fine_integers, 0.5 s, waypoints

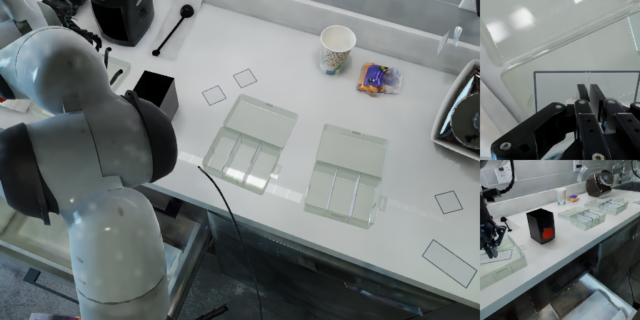R 589 339 70, -1 2 -100, -67 -74 -1, 6. Camera -1 -151 962, 45 4 -89, 9 -100 0
58905,33869,7005,-29211,11173,231,568

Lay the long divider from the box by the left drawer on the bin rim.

57348,23609,17810,-28628,12925,9,12
